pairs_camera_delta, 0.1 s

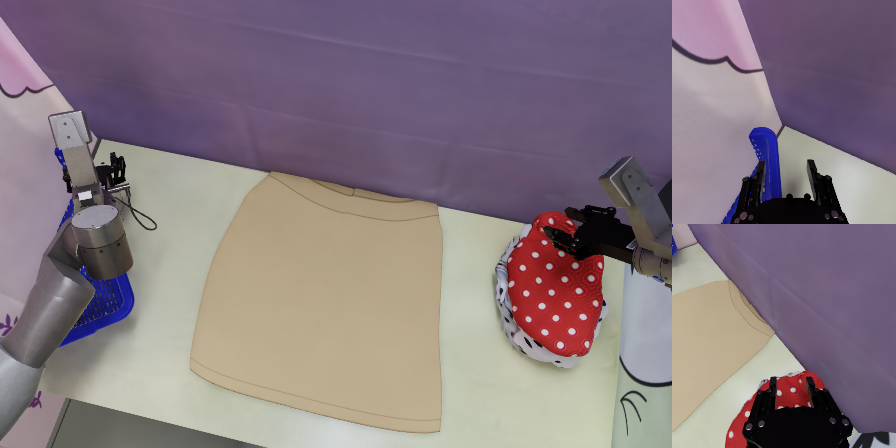R 339 -1 911, -46 -25 86, 76 -60 24, 39. L -401 -101 1016, -32 -50 81, 94 -24 23, 54. Camera 1063, 0 -36 -93

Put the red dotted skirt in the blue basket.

R: position x=+4 y=+4 z=+1 rotation rx=-1.9 ry=+0.7 rz=-4.8 grip=-1 | L: position x=-12 y=-3 z=+9 rotation rx=-1.6 ry=-1.2 rz=-4.1 grip=-1
